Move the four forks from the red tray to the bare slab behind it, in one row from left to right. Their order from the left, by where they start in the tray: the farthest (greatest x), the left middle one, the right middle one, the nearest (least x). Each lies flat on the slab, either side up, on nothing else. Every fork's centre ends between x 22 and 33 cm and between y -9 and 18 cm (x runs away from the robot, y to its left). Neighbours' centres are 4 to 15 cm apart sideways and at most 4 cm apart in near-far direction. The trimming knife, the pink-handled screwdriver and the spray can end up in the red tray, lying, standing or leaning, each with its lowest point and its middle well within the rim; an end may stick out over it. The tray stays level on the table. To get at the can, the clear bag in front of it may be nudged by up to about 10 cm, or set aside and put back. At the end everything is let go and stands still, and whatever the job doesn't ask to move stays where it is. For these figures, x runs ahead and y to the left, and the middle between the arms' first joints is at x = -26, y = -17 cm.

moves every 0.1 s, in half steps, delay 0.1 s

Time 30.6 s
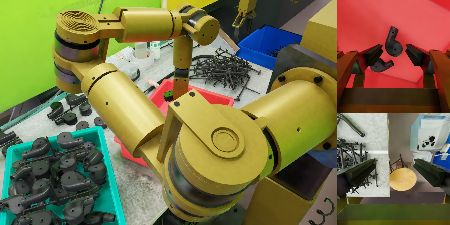C543 R583650538500600498564501577092e633598546 L509664406500600501510499599060e459557362

L499506497
L501506498
L500506500
L500504500
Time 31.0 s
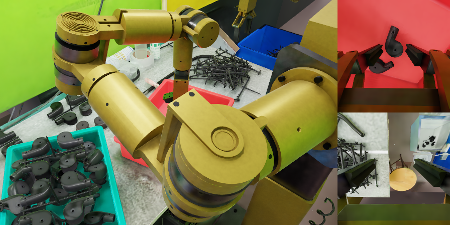C543 R583650538500600498564501577092e633598546 L509665406500600501510499599060e459558362

L500504500
L500506500
L500506500
L500504500
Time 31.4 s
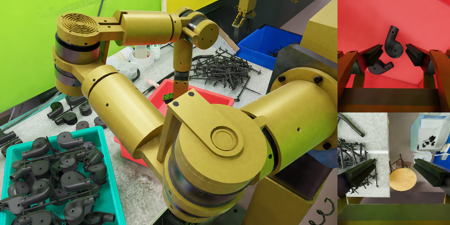C543 R583650538500600498564501577092e633598546 L509666406500600501510499599060e459559362

L500504500
L500506500e499514502
L501506498e499514502
L501504498
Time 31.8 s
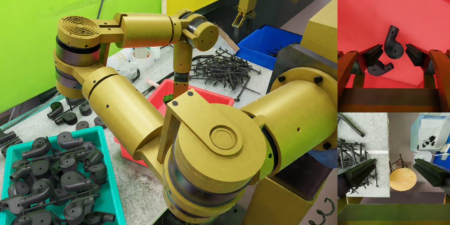C543 R583650538500600498564501577092e633598546 L510668406500600501510499599060e459560363

L500500500
hold
hold
L500500500500500500460
L500500500500500500460
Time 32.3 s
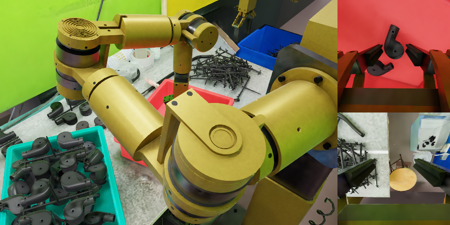C543 R583650538500600498564501577092e633598546 L510668406501600501510499599049e459561363

L500500500500500500460
L498498499499500502460
L498496499499500502460
L500498500500500500460
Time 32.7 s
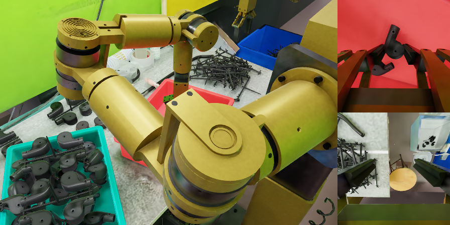C543 R583650538500600498564501577092e633598546 L509667406500600500510500599044e459561363

L500488500
L500476500
L499470502
L499470502
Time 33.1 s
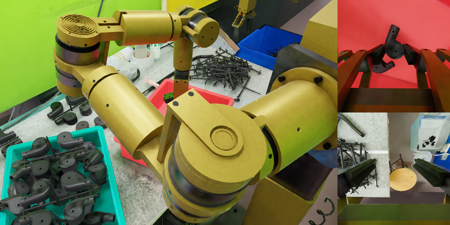C543 R583650538500600498564501577092e633598546 L509664405500600500510500600044e459559362

L501482503
L501494503
hold
hold
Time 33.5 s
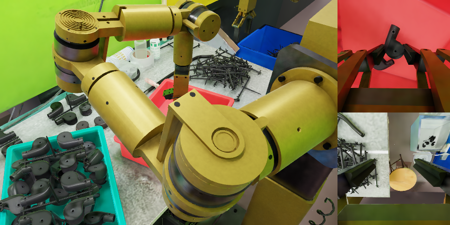C543 R583650538500600498564501577092e633598546 L509661406500600500510500600044e459555361

hold
L485486510e498492496
L453448532503500502490e495470485
L421402555507498504490e493442473
L409366562511498502490e494426464
L416350555513498498490e493424456
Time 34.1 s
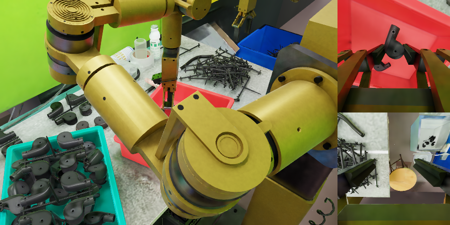C543 R583650538500600498564501577092e633598546 L498648413499600502512498599044e458549358

L437362539514500497490e497436459
L462406524511500497490e500458472
L485462510e502482489
L496492502
